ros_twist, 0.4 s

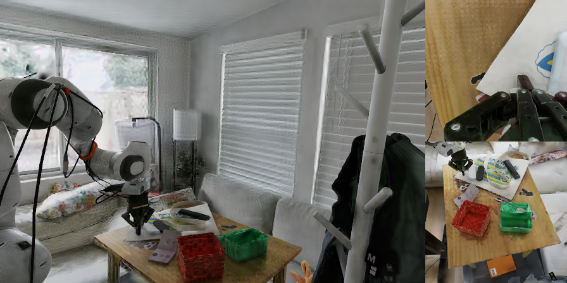R 417 226 20, -1 -1 -100, 100 5 -1, 1. Camera -9 -703 519, 63 76 -14, 77 -63 4

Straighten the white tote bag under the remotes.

twist: {linear: {x: -0.001, y: 0.000, z: 0.002}, angular: {x: 0.00, y: 0.00, z: 0.00}}
gripper: {position: 0.000}
